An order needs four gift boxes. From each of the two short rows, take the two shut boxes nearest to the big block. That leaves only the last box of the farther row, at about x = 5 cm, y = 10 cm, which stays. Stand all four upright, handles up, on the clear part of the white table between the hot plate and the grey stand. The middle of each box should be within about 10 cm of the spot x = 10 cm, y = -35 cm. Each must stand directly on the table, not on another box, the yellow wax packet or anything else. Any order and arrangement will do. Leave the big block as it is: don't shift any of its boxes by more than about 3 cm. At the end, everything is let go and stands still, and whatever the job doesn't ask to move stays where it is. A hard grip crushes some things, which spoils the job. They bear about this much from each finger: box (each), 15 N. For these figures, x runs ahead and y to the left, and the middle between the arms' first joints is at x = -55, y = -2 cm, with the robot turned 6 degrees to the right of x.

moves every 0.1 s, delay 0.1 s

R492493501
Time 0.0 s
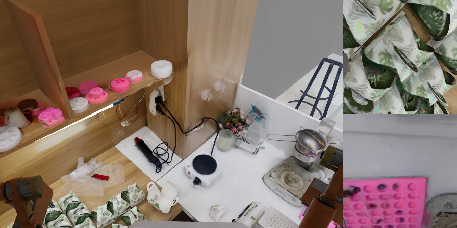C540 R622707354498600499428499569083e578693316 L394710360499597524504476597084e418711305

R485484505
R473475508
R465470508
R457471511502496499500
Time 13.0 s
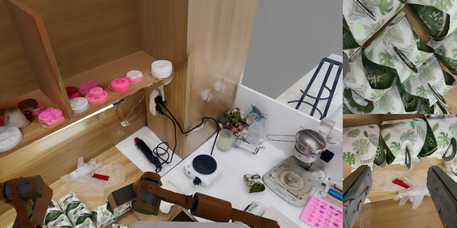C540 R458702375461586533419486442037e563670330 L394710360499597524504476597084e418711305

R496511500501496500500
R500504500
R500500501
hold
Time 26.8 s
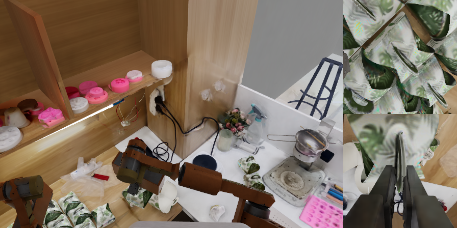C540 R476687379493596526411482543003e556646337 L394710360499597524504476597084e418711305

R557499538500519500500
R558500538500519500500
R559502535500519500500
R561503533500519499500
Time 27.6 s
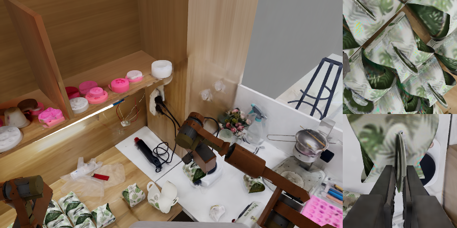C540 R527689405509596525448483584003e584656345 L394710360499597524504476597084e418711305

R566515508499519500500
R566516505500519500500e531528493
R558521504500516500500e526529490
R548527504500512500500
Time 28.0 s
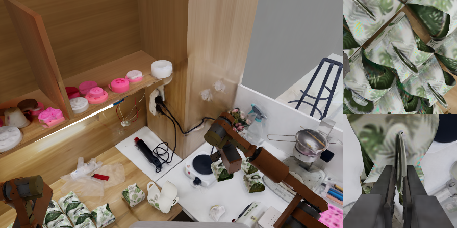C540 R555695408515596522473483595003e599665344 L394710360499597524504476597084e418711305

R532533505500506499500
R520538506
R511533504
R506525502e501515491
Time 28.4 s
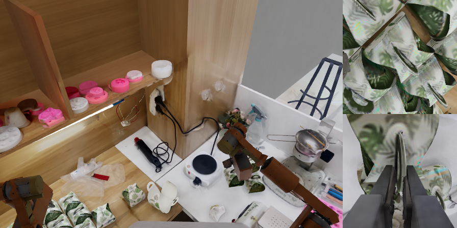C540 R566709410517596520481483597003e607674340 L394710360499597524504476597084e418711305

R503518501e497512492
R500516500
R500509500
R500502500
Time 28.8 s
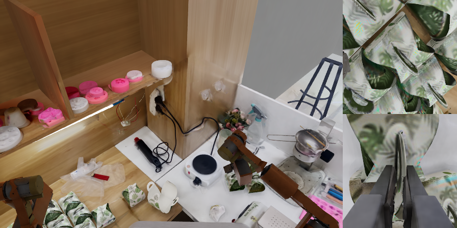C540 R568716410518596520481483597003e607678338 L394710360499597524504476597084e418711305

hold
hold
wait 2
R500500500500500500514
R500500500500500500514
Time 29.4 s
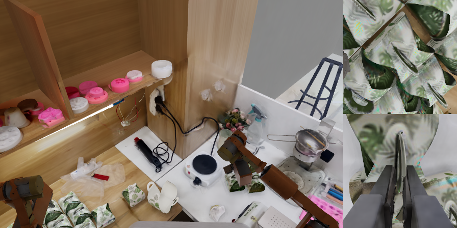C540 R568717410518596520481483597008e607678337 L394710360499597524504476597084e418711305

hold
hold
hold
hold
R499488499500500500512
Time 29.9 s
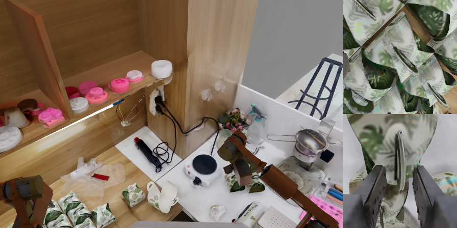C540 R568717410518596520481483597017e607678338 L394710360499597524504476597084e418711305

R498476498500500500512
R484468497501495500512
R471465495502490500509
R452471493504481499500
